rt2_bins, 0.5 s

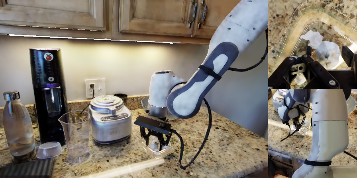R 527 346 21, 0 0 -100, 78 63 0, 59. Camera 65 670 465, 87 -40 -30, -40 -91 5

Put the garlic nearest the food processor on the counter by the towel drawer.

0 129 128 128 128 128 128 197
